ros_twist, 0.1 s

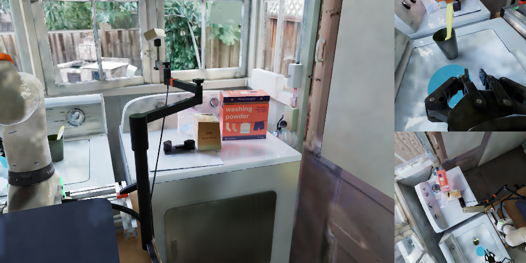R 332 137 87, 2 -82 -57, -97 13 -22, 30. Camera -921 -194 565, 89 -30 -34, -32 -95 0

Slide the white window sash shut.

twist: {linear: {x: 0.000, y: 0.000, z: 0.000}, angular: {x: 0.00, y: 0.00, z: 0.00}}
gripper: {position: 0.030}
